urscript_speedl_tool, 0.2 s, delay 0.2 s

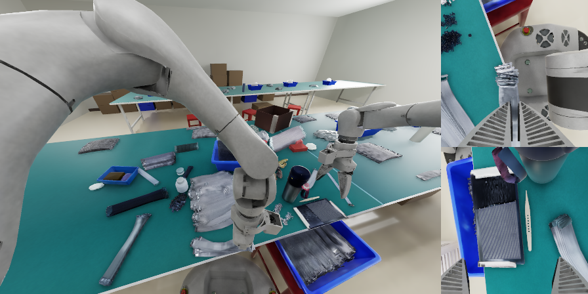R 529 513 389, 3 98 -21, -15 21 97, 119. L 68 557 177, -1 100 0, -11 0 -99, 9. Base. Camera 628, -1 57 82, 100 1 0

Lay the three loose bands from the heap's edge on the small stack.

speedl(in_tool([0.000, 0.000, 0.000, 0.00, 0.00, 0.00]), a=5) # right
rq_move(2) # right
speedl(in_tool([0.025, 0.000, 0.064, 0.01, 0.03, 0.00]), a=5) # left
rq_move(255) # left
set_base([0.000, 0.000, 0.00])
